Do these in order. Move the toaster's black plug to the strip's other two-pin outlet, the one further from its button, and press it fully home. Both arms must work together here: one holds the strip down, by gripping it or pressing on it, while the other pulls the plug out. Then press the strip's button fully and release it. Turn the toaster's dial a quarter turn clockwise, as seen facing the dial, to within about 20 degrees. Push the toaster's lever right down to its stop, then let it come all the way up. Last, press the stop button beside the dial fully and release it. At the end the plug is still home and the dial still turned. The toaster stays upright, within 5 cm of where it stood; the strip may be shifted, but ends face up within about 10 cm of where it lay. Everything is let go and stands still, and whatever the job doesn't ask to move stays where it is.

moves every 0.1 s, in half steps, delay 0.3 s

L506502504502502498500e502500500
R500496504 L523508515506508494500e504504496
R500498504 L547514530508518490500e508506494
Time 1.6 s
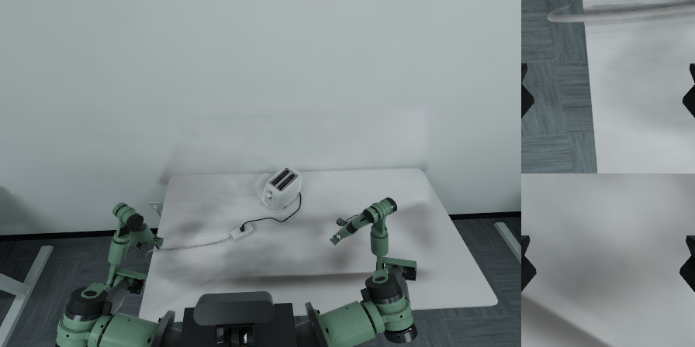C551 R602781389496596527575485564077e636766344 L380796376501600499600499501078e365773333

L570520541515526487500e512510491
R500498504 L592524548519530485500e515514485
R498498502 L612526553521536481500e519516483
R498498502 L628520556527540479500e521516481
L640518550529542477500e523518477
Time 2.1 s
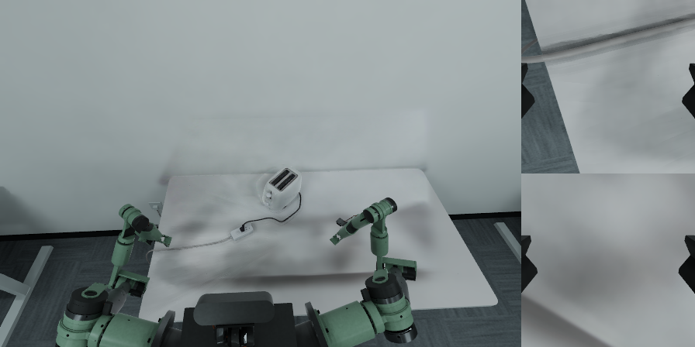C551 R602782389496596527575485564077e636766344 L395801384510599509598492481077e367775331

L650512545531544477500e525518475
L652502539533542477500e525518477
L653492531533540476500e525518475
L647484525533538476500e525516475
L637480514533534477500e523516475
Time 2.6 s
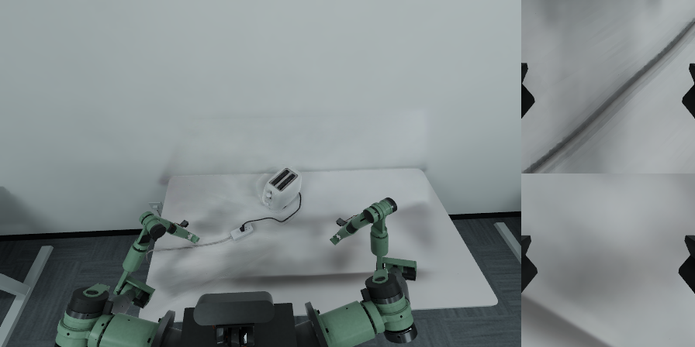C551 R602782389496596527575485564077e636766344 L433805398536590526579486440077e373779326

L622474506531528479500e519514477
L604470503527522481500e517510481
L584474500523518485500e515508485
L560478499517512489500e513506489
L534486500510506492500e506504492
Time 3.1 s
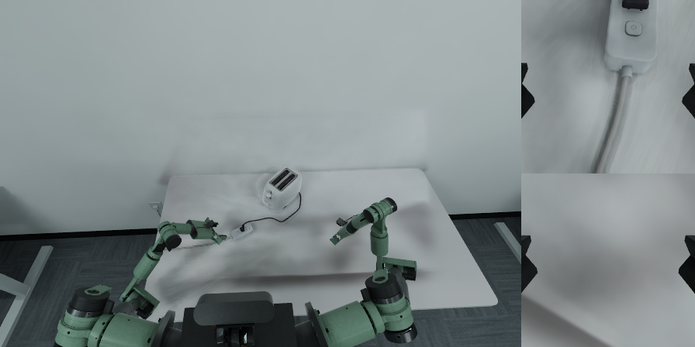C551 R602781389496596527575485564077e636766344 L468800401561571535554496416077e379783320

L512492501e502502498
hold
L498496502
L498498502
L498498502
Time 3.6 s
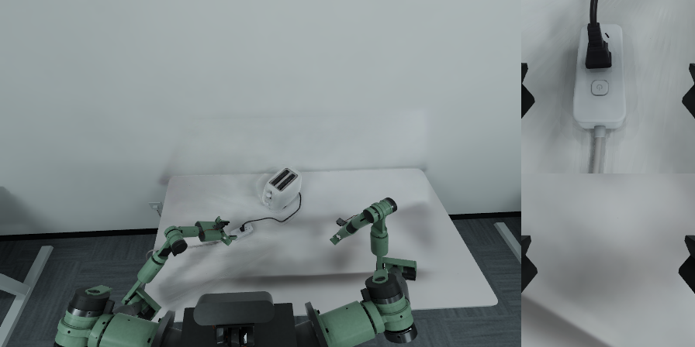C551 R602781389496596527575485564077e636766344 L476797401567565537548501412077e381784318

hold
L500508504
L504520506
L506526508498500500494
L506526508500500500494
L504526508500500500493
L504524506e492498502
L504514504e490496504
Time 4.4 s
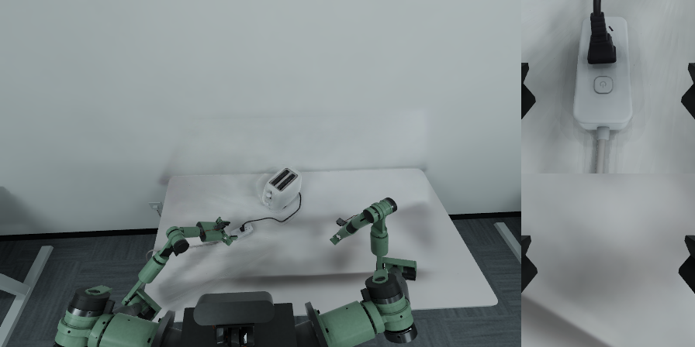C551 R602781389496596527575485564077e636766344 L477802403567564537548500412072e381784317

L502514504
L504516504
L502516504
L502516502
L502514502
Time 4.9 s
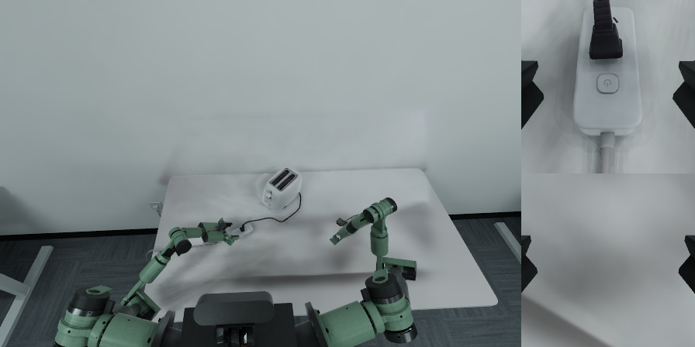C551 R602781389496596527575485564077e636766344 L478807404567564537548500413070e380784317

L502514502
L502512502
L502512500500500500495
L502510500500500500495e490498504
L500510500e488496503
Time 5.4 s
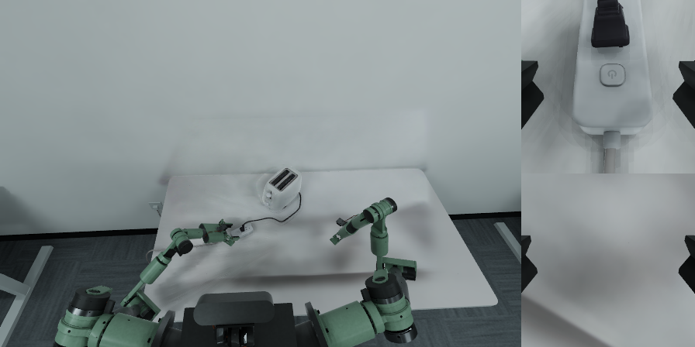C551 R602781389496596527575485564077e636766344 L478811405567565537548500413070e380785316

L498508502
L500508500
L500508500
L502506500
L502504502
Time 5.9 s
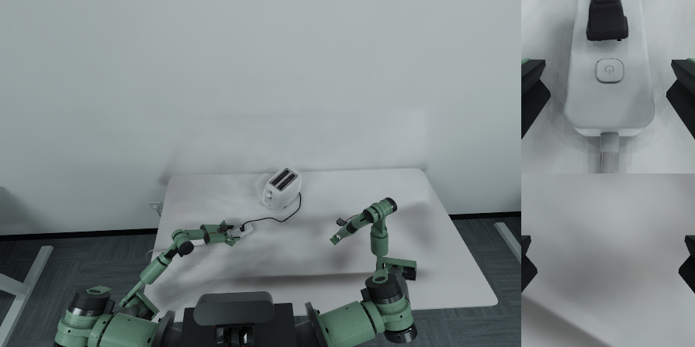C551 R602781389496596527575485564077e636766344 L479813405567564537548500412065e379784316

L500504502
L500504500
L500504500
L500506500
L500506500
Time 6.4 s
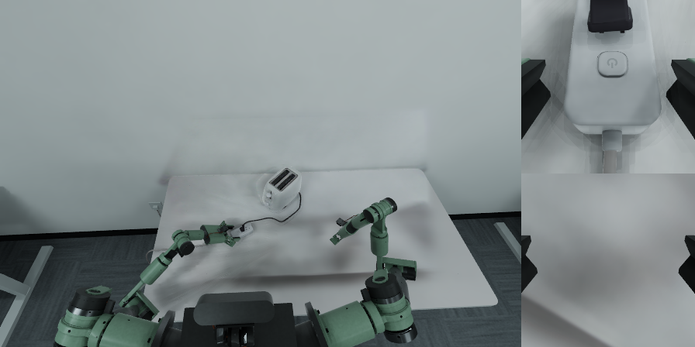C551 R602781389496596527575485564077e636766344 L479814405567565537548500413065e379785315

L500504500
L500504500
L500506500
L502504500
L502504500
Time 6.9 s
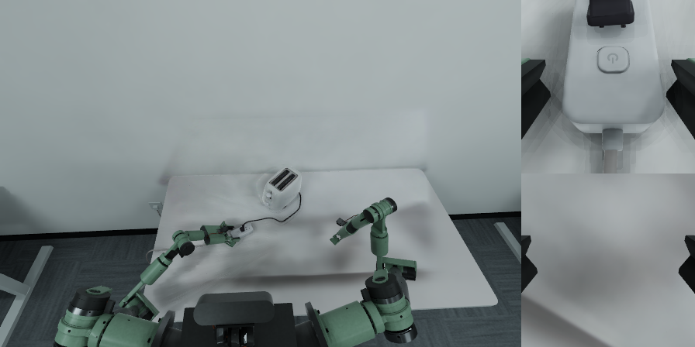C551 R602781389496596527575485564077e636766344 L479815405567565537548500413065e379785315

Le492496506
L500502500500500500473e490496506
L498502502500500500473
L500500500500500500481
L500500500500500500490
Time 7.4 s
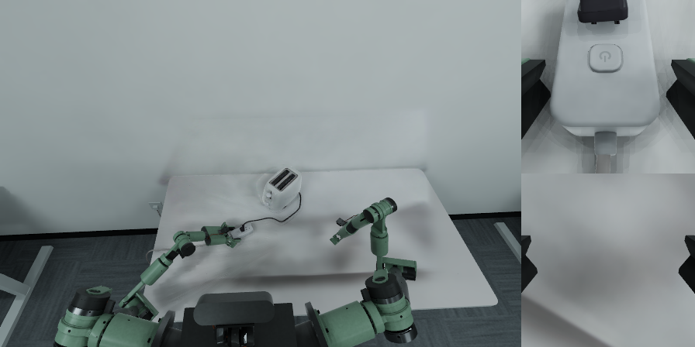C551 R602781389496596527575485564077e636766344 L479817405567565537548501412057e379785315

L498500500500500500490
L500500500500500500490
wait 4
R494504504e498502500
R475510513502504502500e488506501
R451520526506510504500e476512503
R424528539508512506500e462518504
R402534546510514506500e452520506
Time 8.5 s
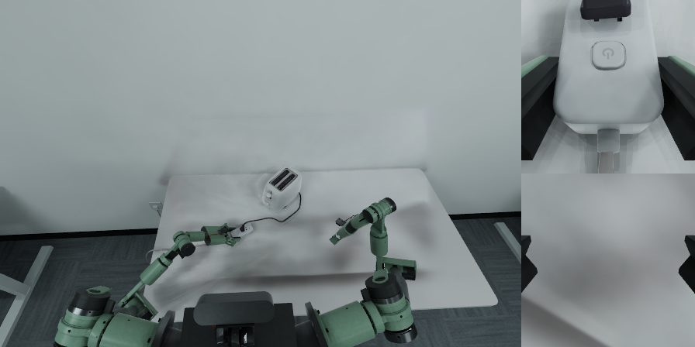C551 R600782390496596528576485563077e634767344 L479817405567564537548500412049e378784315

R382538549514514509500e444522505
R364538548518514511500e438524503
R350536541519512513500e436522503
R334530534523508515500e432518503
R327524524525506517500e430516503
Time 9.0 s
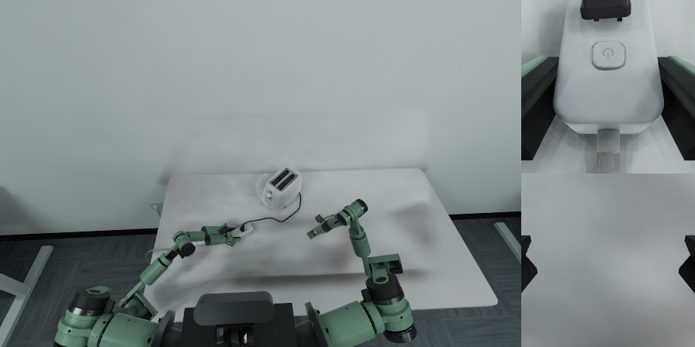C551 R573792402493592539586485549077e622771345 L479817405567564537548500412049e378784315

R325516512525502519500e432514501
R320508498525498521500e434510501
R327500484525494523500e438506501
R343492473523492521500e448504500
R359490465519490521500e450502500
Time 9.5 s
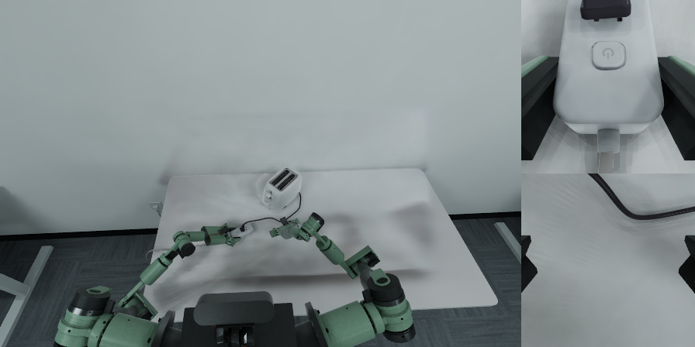C551 R527798407481578559591491541077e605776346 L479817405567564537548500412049e378784315

R384490465515488519500e462502498
R417492470511490513500e472500499
R453494482506494506500e482500499
R482498493e492500500
R496500498
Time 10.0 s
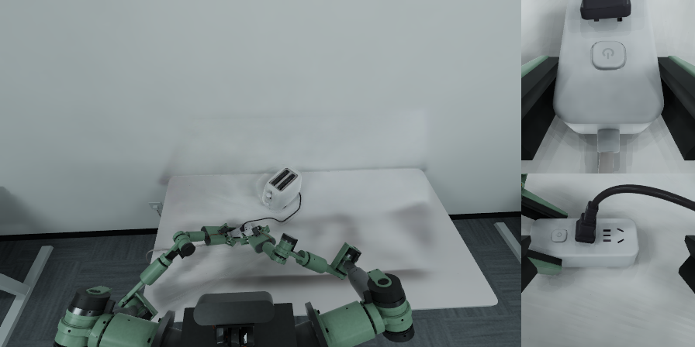C551 R493796399463563568588500548077e594777345 L479817405567564537548500412049e378784315

hold
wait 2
R498506508498502500488
R495512516496502500488
R493512518494500500481
R493514518494500500491
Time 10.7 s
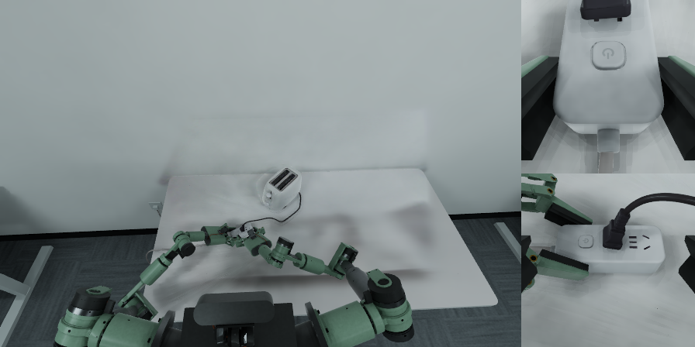C551 R491796399463563568588500548075e592776346 L479817405567564537548500412049e378784315

R493514520494500500487
R495512518494500500491
R496506510498500500494
R496508508498500500494
R495510512498500500495
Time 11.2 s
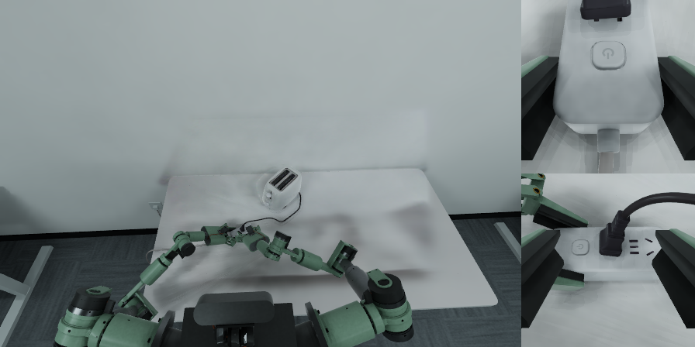C551 R489800404463566565588503547046e591775347 L479817405567564537548500412049e378784315

R496510510
R496508510498500500500
R496508510
R496508508
R496506506
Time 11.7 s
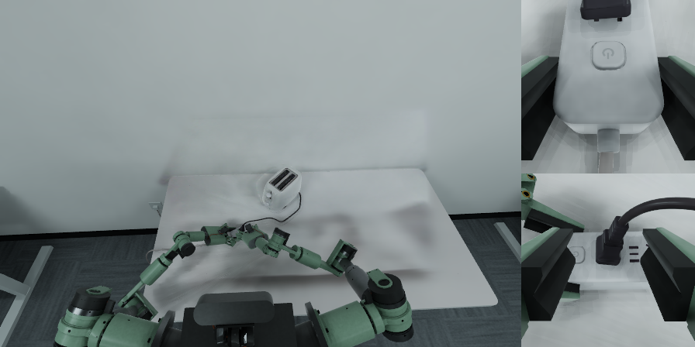C551 R488802406463567564588504547040e591775348 L479817405567564537548500412049e378784315

R496506506
R498506506
R498506506
R498506504
R498506504
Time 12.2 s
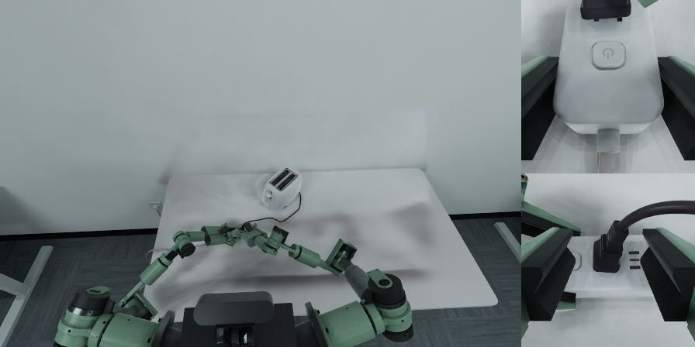C551 R487804409463567564588504547040e590774348 L479817405567564537548500412049e378784315

R496504504
R498502504
R498502502500500500495
R498504502500500500495
R498504504
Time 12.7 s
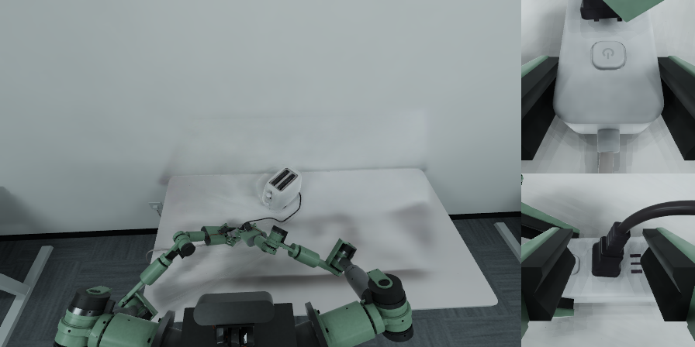C551 R487805410463567564588504547040e590774348 L479817405567564537548500412049e378784315

R500502504
R498502502
R498504502
R498504502
R498502504
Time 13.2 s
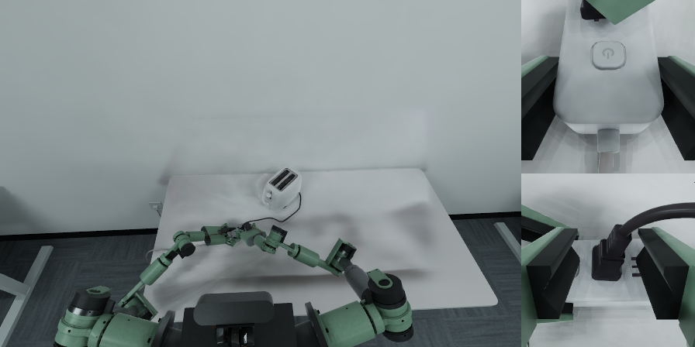C551 R486806410463567564588504547035e590774348 L479817405567564537548500412049e378784315

R498502504
R498504502
hold
R500500500500500500474
R500500500500500500474
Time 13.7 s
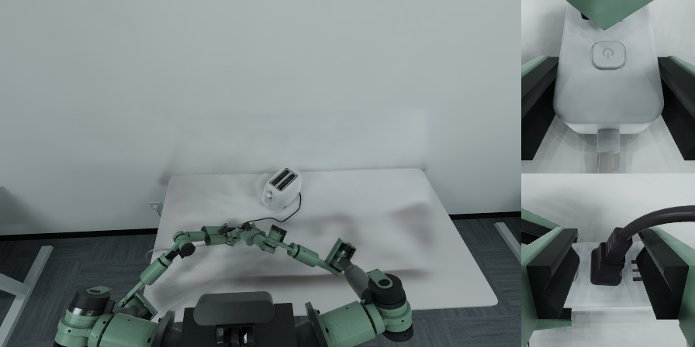C551 R486806411463567564588504547035e590774348 L479817405567564537548500412049e378784315

R500500500500500500483
R500500500500500498492
R500500500500500498492
R500500500500500500492
hold
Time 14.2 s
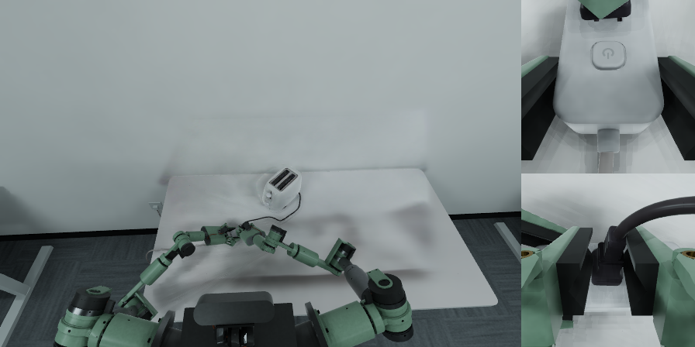C551 R485806411463567564588504547017e589774348 L479817405567564537548500412049e378784315

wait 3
R500486500
R500472500
R502468502504500496490
R504466506508500492490
R508470508517500487490
R510476508523498481490
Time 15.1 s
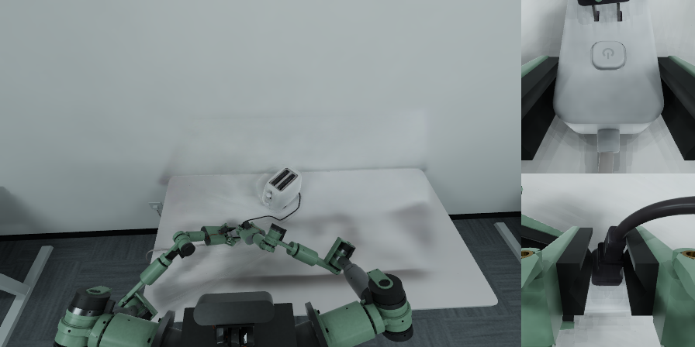C551 R486803411464568564588503547017e588773350 L479817405567564537548501412049e378784315

R508486506517498487490
R508494506506500494490
R508500504504500498490
R506500504e502508492
R506500504502500498490
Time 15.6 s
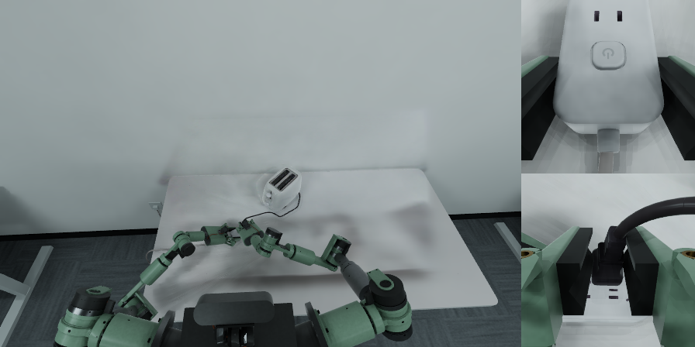C551 R488798413470563572587487547017e585771352 L479817405567564537548501412049e378784315

R506500502
hold
R502502500
R500504500
R500504500
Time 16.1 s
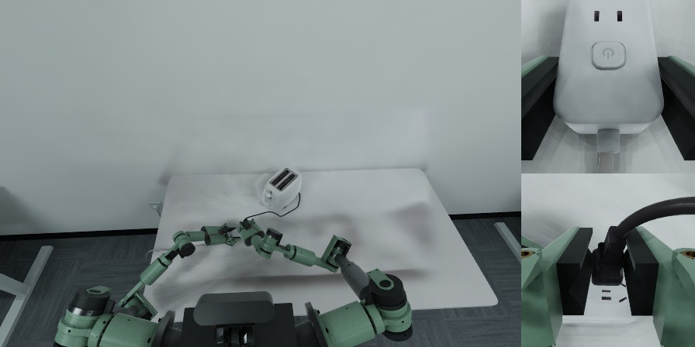C551 R488798413471561573587485547017e586772351 L479817405567564537548501412049e378784315

R502504500
R502504500
R502504500
R502504500
R502504500
R502504500
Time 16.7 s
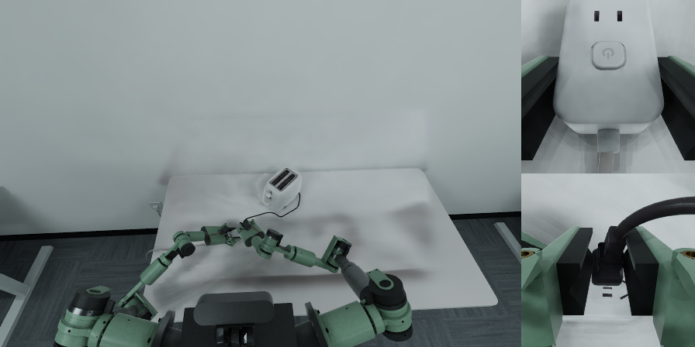C551 R488799413471561573587485547017e586772351 L479817405567564537548501412049e378784315

R502504500
hold
hold
hold
hold
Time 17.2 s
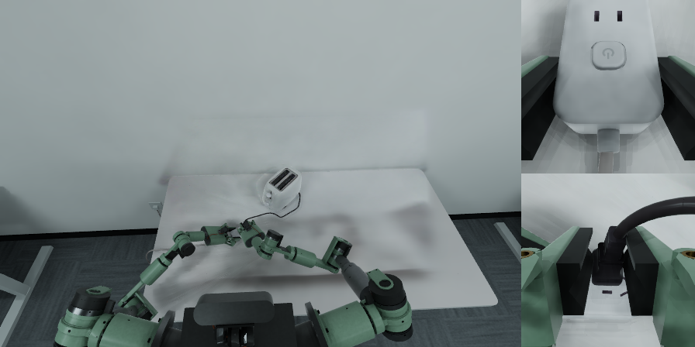C551 R489800413471561573587485548017e587773350 L479817405567564537548501412049e378784315

R504506500
R508512500
R510516500502502502490
R510514500
R504514500
R500516502
R500518500
R500514500
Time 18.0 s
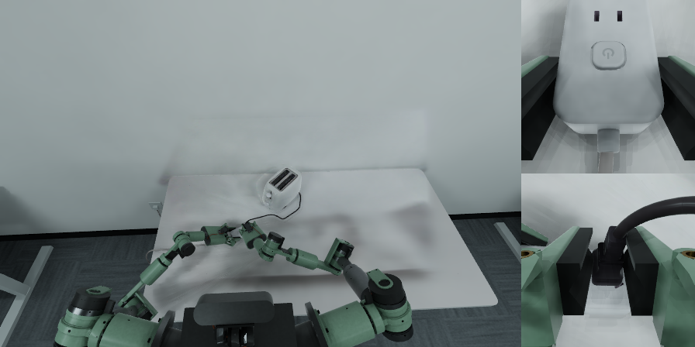C551 R490803413471560574587485547017e589774348 L479817405567564537548501412049e378784315

R500512498
R502512496
R504512496
R502512496
R502512496
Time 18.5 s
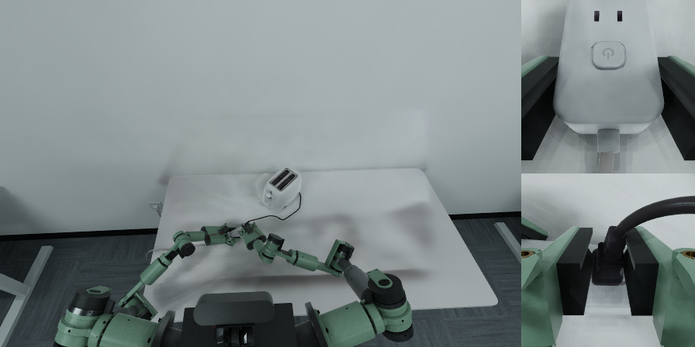C551 R490806413470559575587485547017e590775347 L479817405567564537548500412049e378784315

R502508496
R502506496
R502510496
R502510494
R502510494
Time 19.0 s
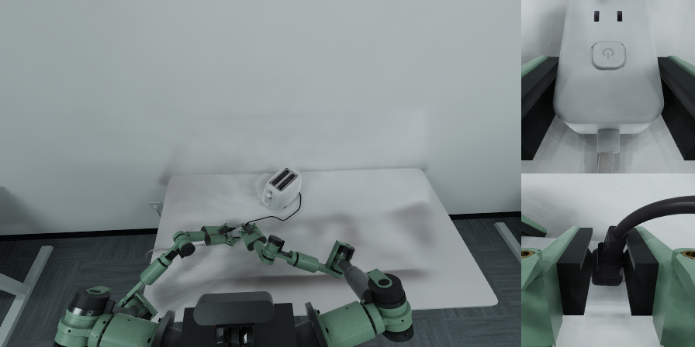C551 R490807413470559575588486546017e591776346 L479817405567564537548500412049e378784315

R502510494
R502510494
R500500500500500500490
R500500500
R502506496
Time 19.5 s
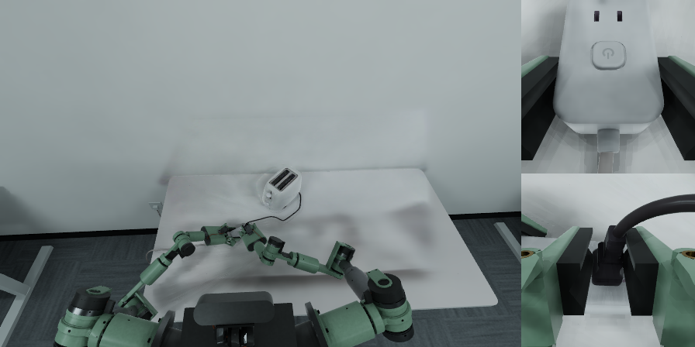C551 R490807413469558576588486546017e591776346 L479817405567564537548500412049e378784315

R502506498
R500504498498500500517
R500502496498500500517
R502502496498500500515
R500498500500500500505
R500498500
R500496500
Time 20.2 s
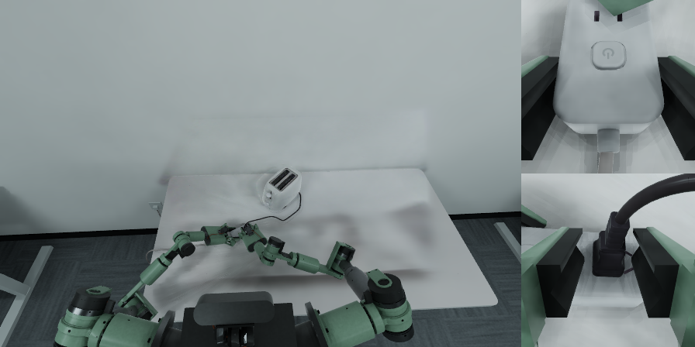C551 R491808412470559575588486546032e591776346 L479817405567564537548500412049e378784315

R515468469500500498509
R531440437498500498509
R555432444488500497510
R576438459480500493505
R584440466478500491506
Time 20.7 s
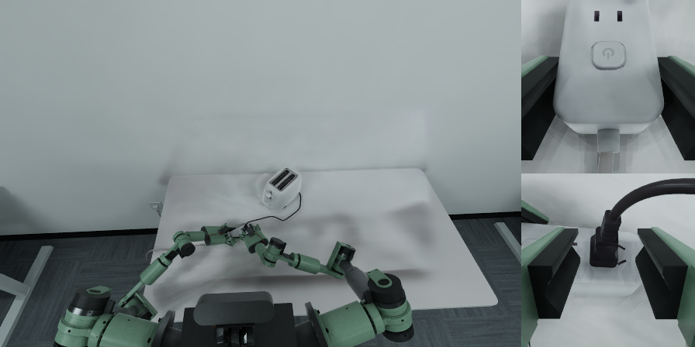C551 R494802406471560575587485546038e592776347 L479817405567564537548500412049e378784315

R583438472478500493500
R585438472476500493505
R585438472476500491500
R585438472476500491505
R585438472476500491505
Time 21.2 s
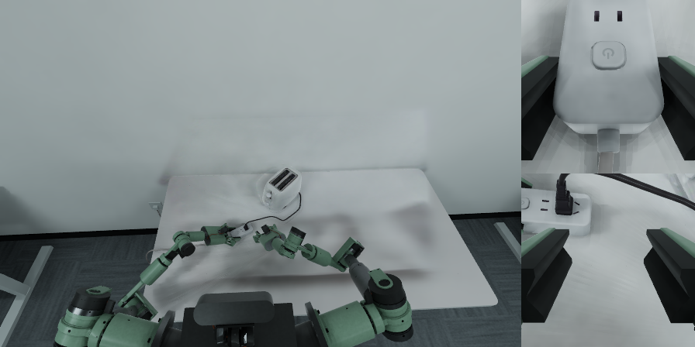C551 R516786396476576560586489549044e595770354 L479817405567564537548500412049e378784315

R547464486488500495500
R510490496
hold
hold
hold
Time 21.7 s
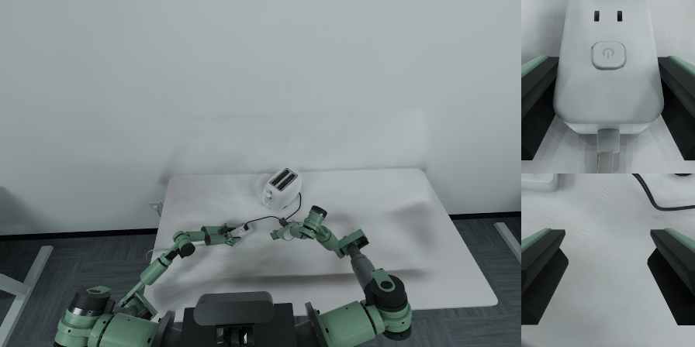C551 R532775391481585549586490550048e595762362 L479817405567564537548500412049e378784315

L500500500500500500514
L500498500500500500511
L500500500500500500509
hold
hold
hold
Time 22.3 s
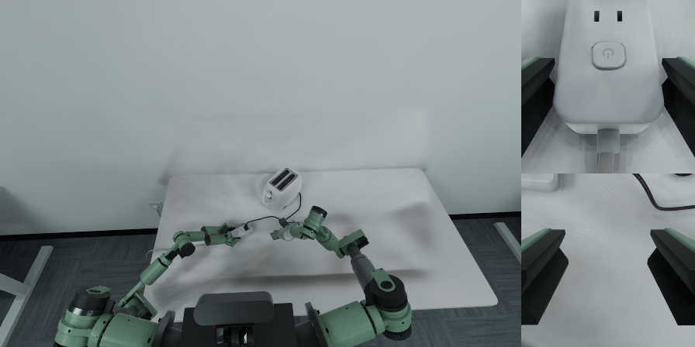C551 R532775391481585549586490550048e595762362 L479817405567564537548500412058e378784315

hold
L498480500
L496460498
L496446498
L494436498
L498462502
L500492502
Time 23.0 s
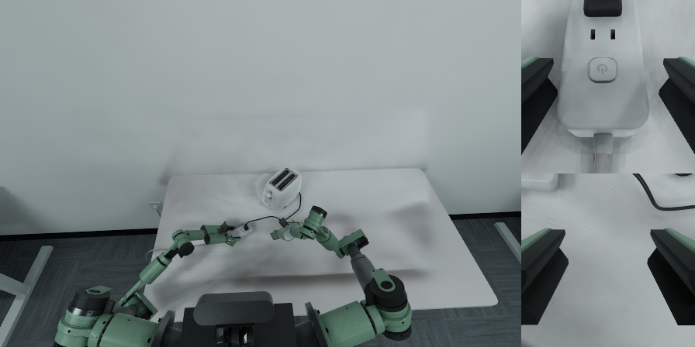C551 R532775391481585549586490550048e595762362 L479810404567565536548500412058e378784317

hold
hold
hold
L500502508502500502500
L497504518506500502500
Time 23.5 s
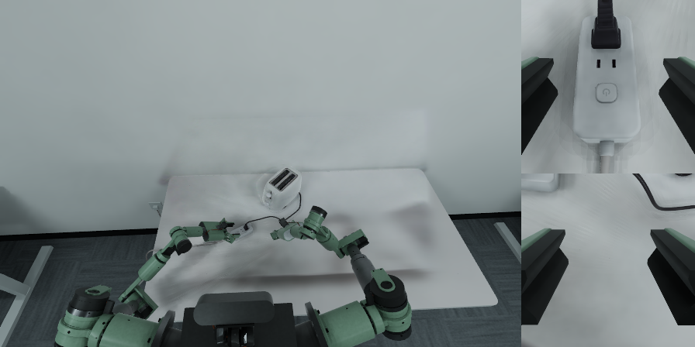C551 R532775391481585549586490550048e595762362 L479804405567564537548501412058e378782320

L497504522506498502500
L497504522506498504500
L497502514
L497502512504500502500
L497502516
L497502514504500502500
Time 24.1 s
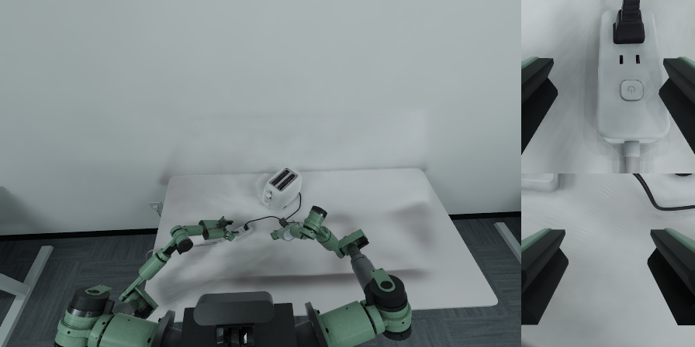C551 R532775391481585549586490550048e595762362 L477806409565565540549505413058e378782321

L499504512
L497506512504500502500
L498504510
L500504508
L500506506
